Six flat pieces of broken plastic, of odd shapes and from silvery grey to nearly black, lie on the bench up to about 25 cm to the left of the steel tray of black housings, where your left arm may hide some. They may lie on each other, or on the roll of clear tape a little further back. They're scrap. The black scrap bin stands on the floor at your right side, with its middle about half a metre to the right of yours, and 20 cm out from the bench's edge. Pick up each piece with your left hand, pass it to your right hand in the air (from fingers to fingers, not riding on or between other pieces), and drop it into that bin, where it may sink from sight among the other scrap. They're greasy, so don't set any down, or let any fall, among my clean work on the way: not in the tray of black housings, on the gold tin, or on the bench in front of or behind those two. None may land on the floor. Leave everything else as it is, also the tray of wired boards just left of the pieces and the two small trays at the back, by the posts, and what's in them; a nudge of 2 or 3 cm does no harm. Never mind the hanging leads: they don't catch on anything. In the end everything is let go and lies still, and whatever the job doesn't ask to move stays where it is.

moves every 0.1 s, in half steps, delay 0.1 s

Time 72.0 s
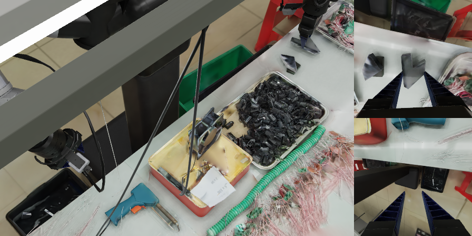C556 R426792411530593522440536428047e386672424 L622803544500600500553500585059e561723573

L502488501
hold
hold
hold
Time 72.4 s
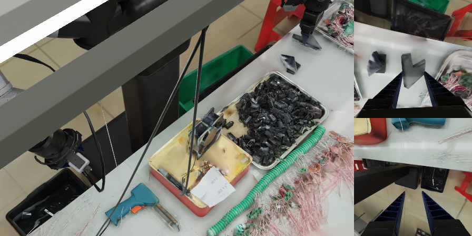C556 R426792411530593522440536428047e386672424 L622801544500600500553500585059e561721574

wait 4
R518488499 L492488479495510497490
R534476496501500496500 L484476461492518494490
R555460494500498492500 L478462440489524491490
R566452491499500490500 L472454427486530489490
R572448491499498490500 L468450422484534488490
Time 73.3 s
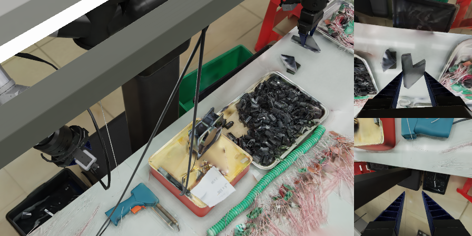C556 R435786410533592522441539429047e386671424 L618794535504600494565502576059e558721576

R571450492499498490500 L468450422485532490490
R571448494499498490500 L471450423484532488490
R573448493499498490500 L469450424486532488490
R575448492499498488500 L467452424486532489490
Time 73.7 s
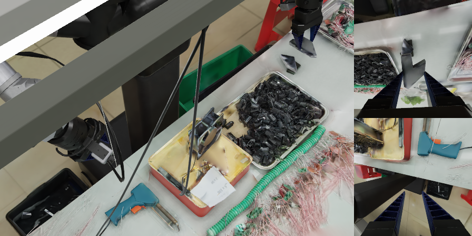C556 R451774408540589523445543429047e387670424 L611783517509597480583504556059e556720578

R574448495499498488500 L468450422484532488490
R572448495499498490500 L470448421484532488490
R572448497499498490500 L468448420484532488490
R574448497499498490500 L468448422484532488490
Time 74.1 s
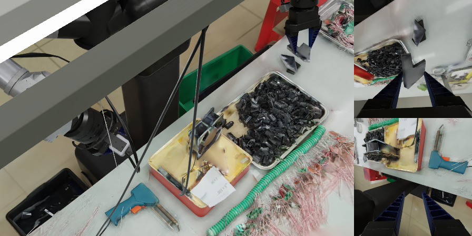C556 R464765408546586523448547429047e388671421 L604774503510594469593502537059e556720577

R572448497499498490500 L468448422484532488490
R572448497499498488500 L468448422484532488490
R573448499499498488500 L466448420484534488490
R573448499497498490500 L464448421484534488490
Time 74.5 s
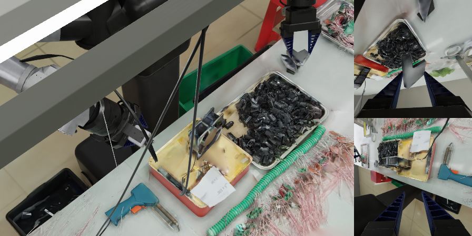C556 R479754408552582524452551429047e390671415 L597763487509589456599497514059e560721575

R573448501497498490500 L464448421484532488490
R573446501499498488500 L465450423484532488490
R573446501499498488500 L463450423486534488490
R573448501499498490500 L463450423486532488490
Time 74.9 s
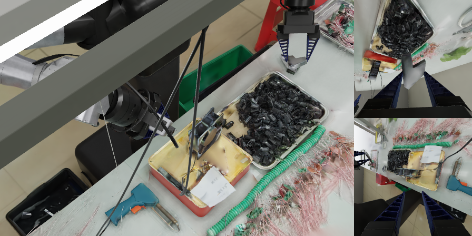C556 R496742409558578524457554428047e396670406 L589751469503583444599488488059e570720568

R573446501499498490500 L462448422484532488490
R573446501499500488500 L460448422485534490490
R574446503499500488500 L461448424485534490490
R572446504499498490500 L463448425485532490490
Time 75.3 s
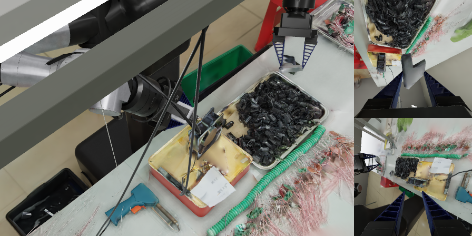C556 R509733410563574524461557428047e403667399 L582742455496577436593479469059e579718560

R572446504499500488500 L463450425485530490490
R573446506499500488500 L463450423484532488490
R571446508499498490500 L459448425484532488490
R573444508499500490500 L459448425485532490490
